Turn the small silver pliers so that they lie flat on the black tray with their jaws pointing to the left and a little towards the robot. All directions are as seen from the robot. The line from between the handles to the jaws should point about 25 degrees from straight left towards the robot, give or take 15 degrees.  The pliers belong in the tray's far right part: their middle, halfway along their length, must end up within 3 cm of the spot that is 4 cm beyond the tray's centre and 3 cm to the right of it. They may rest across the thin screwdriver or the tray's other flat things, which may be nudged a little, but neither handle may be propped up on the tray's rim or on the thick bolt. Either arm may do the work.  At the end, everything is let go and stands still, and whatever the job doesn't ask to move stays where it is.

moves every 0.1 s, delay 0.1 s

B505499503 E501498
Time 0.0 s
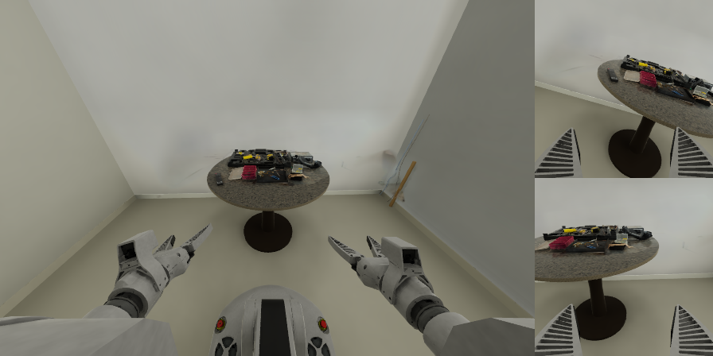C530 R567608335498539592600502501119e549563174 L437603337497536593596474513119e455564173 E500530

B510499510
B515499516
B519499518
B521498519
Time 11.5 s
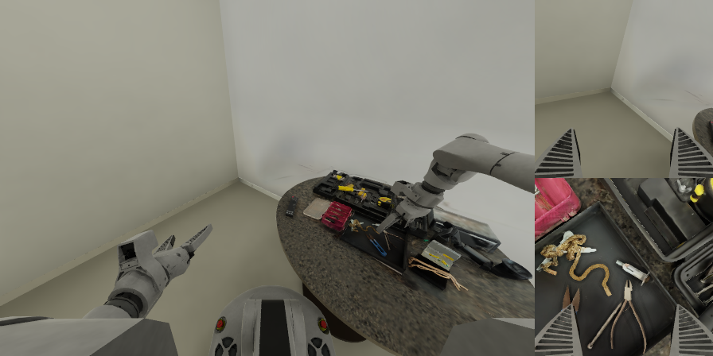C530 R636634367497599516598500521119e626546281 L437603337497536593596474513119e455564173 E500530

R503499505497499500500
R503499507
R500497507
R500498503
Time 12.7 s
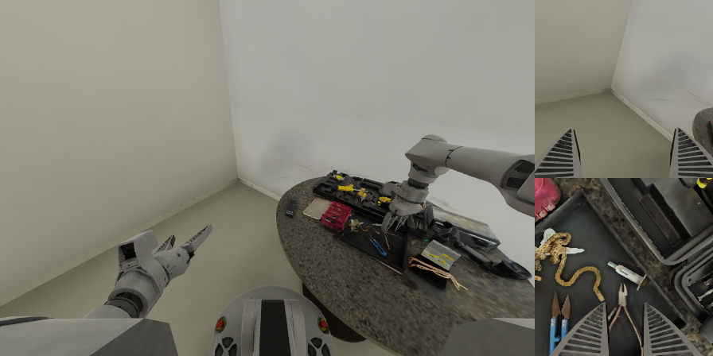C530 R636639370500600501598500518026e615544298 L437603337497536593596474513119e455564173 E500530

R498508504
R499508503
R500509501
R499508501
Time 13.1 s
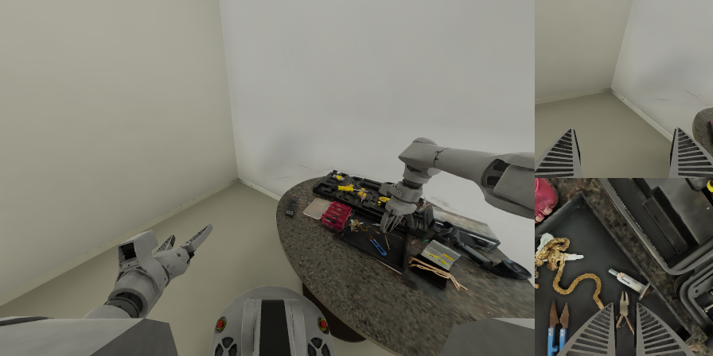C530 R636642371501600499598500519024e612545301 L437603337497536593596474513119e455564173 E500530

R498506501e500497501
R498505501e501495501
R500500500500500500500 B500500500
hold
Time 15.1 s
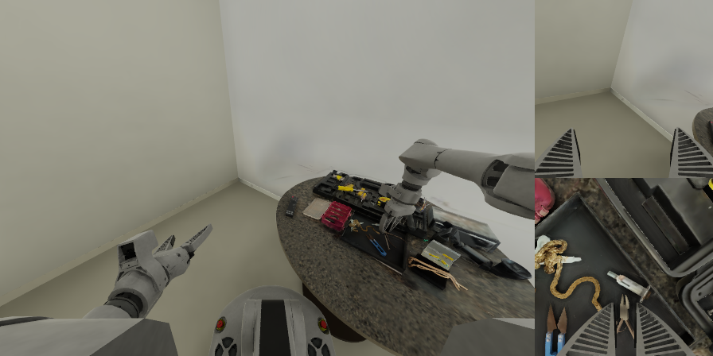C530 R636643372500600500598500517022e612545301 L437603337497536593596474513119e455564173 E500530

R500502500e501496500
R501498504
hold
R499503498
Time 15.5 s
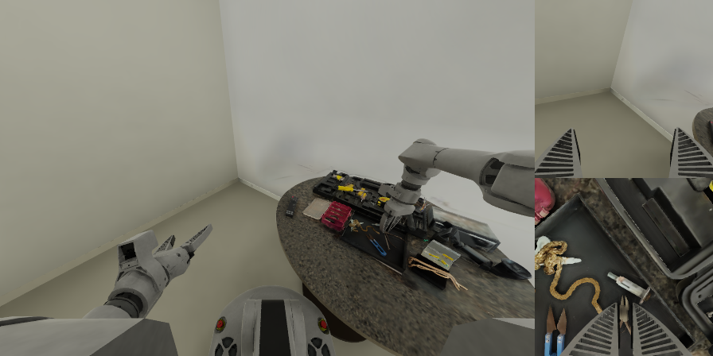C530 R636643372500600500598500518015e612544301 L437603337497536593596474513119e455564173 E500530

R500502498500500500492
R500501499500500500492
hold
hold
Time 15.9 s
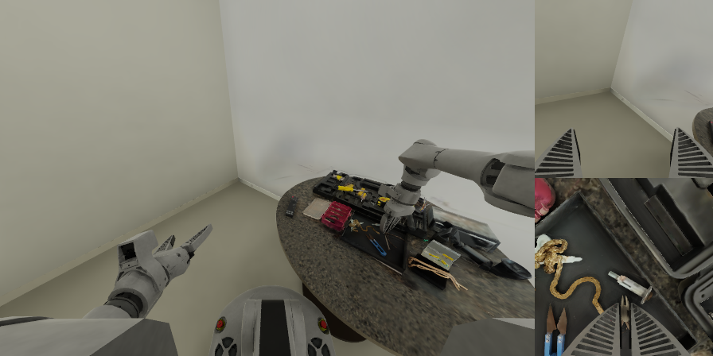C530 R636644372500600500598500518010e612544301 L437603337497536593596474513119e455564173 E500530

hold
R499496500
R499492500
R500488500
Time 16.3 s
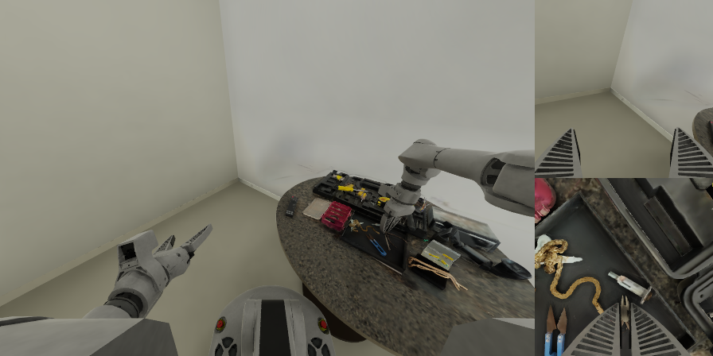C530 R635642372500600500598500519010e613543301 L437603337497536593596474513119e455564173 E500530

R501485499
R502486499
R502489499
R501494499
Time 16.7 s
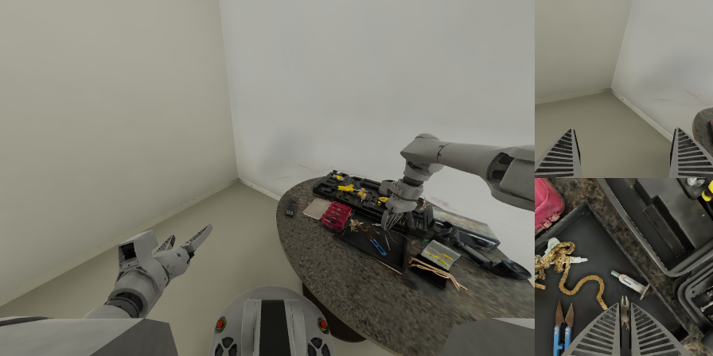C530 R635638372500600500598500518010e613541301 L437603337497536593596474513119e455564173 E500530

R501497499e502493500
R502499498e502494500
R502496504
R500498503
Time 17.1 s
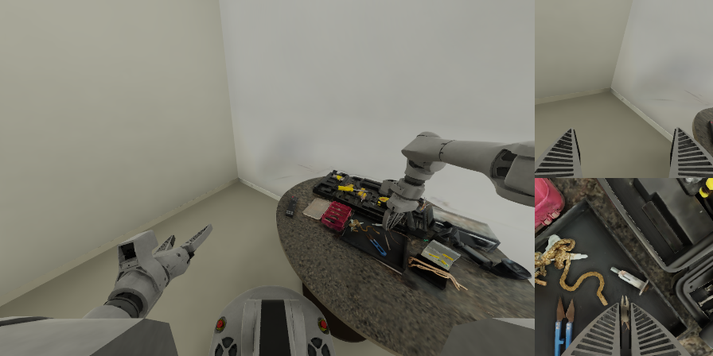C530 R636637371500600500598500518010e614539301 L437603337497536593596474513119e455564173 E500530

hold
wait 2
R497500499500493500500
R494500498499486500500
R493500496499482500500
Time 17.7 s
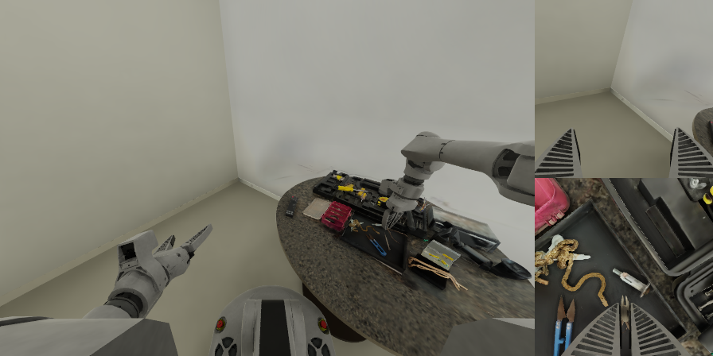C530 R635637371500600499596500527010e615538299 L437603337497536593596474513119e455564173 E500530

R492498498500482499500
R492498497500482499500
R492499497499482500500
R492500497499482500500
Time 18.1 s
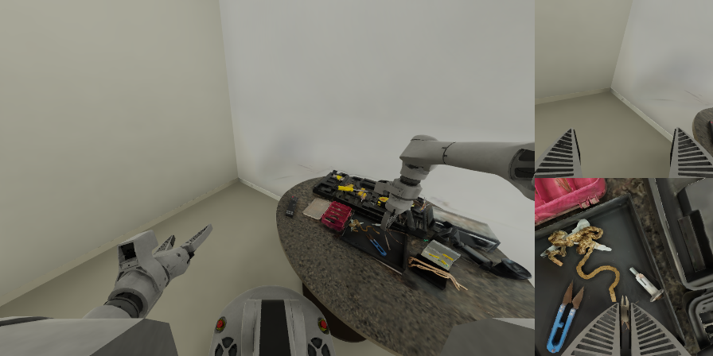C530 R632637370502600499588499548010e619536296 L437603337497536593596474513119e455564173 E500530

R492500497499482500500
R492501496499482500500
R492501496499482499500
R492502496499482499500
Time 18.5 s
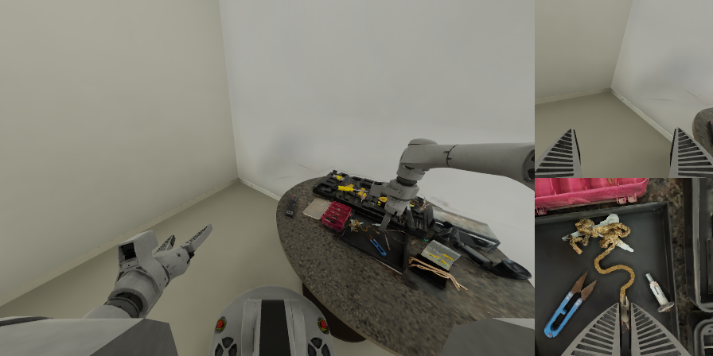C530 R629637369503600498573499569010e621535293 L437603337497536593596474513119e455564173 E500530

R491503496499482500500
R492505495499482500500
R492506494499482500500
R492507495498484500500e503493496
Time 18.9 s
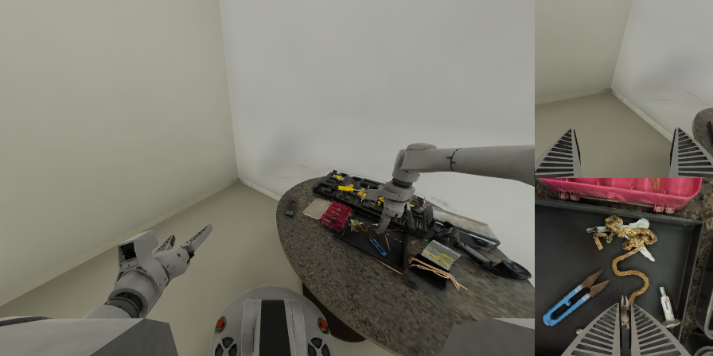C530 R626639368505600498550499587010e623533290 L437603337497536593596474513119e455564173 E500530

R494506495498487500500e501492499
R494501502500489500500
R496500501501493499500
R498504499500497499500
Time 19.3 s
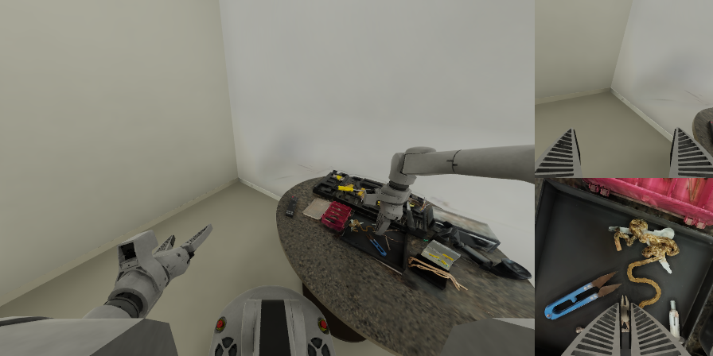C530 R624641367506600498536500593010e623532289 L437603337497536593596474513119e455564173 E500530

R501506498
R502506498
R500505497
R499505497
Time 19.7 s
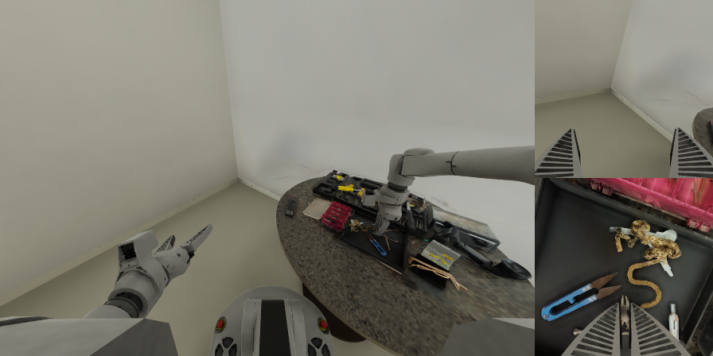C530 R624642367507600498536499593010e623532289 L437603337497536593596474513119e455564173 E500530

R499504497e500495501
R499503497e500495501
R500498502
hold
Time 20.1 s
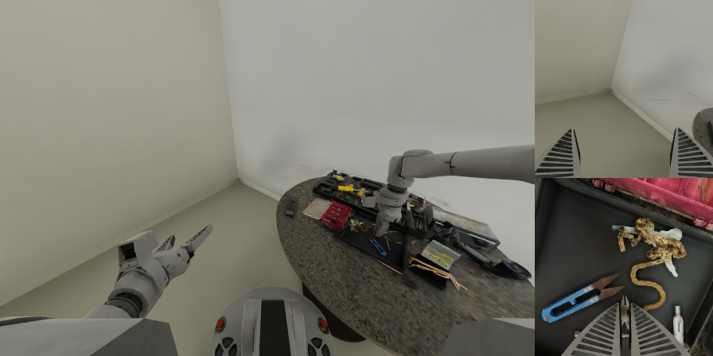C530 R624643366507600498536500593010e623531289 L437603337497536593596474513119e455564173 E500530

hold
hold
R500501500500500501510
R500501500500500501510
R500501499500500500507
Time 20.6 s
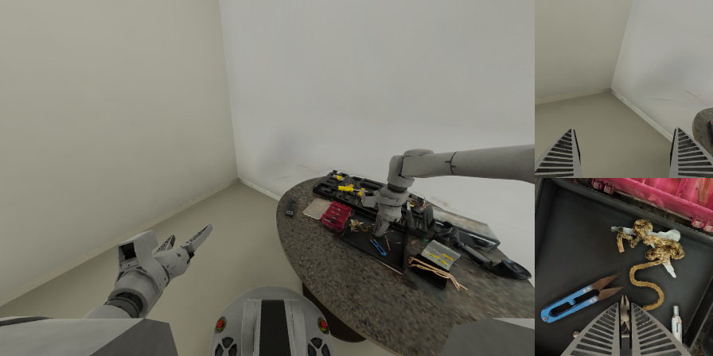C530 R624643367506600498536500593017e623531289 L437603337497536593596474513119e455564173 E500530

hold
hold
hold
R501493500
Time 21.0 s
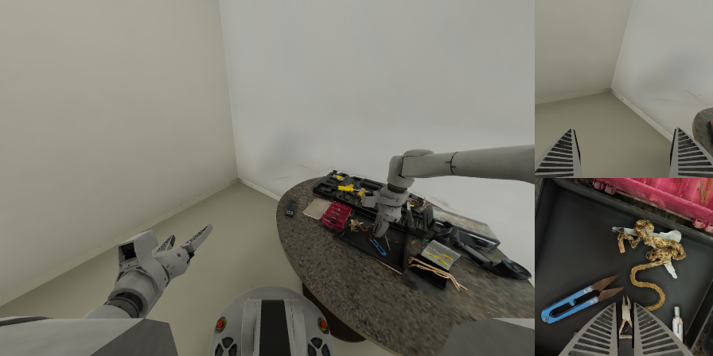C530 R624643366506600498536500593018e624531289 L437603337497536593596474513119e455564173 E500530

R501486500
R504476499501502504540
R507469498502503507540
R513468497504505509540
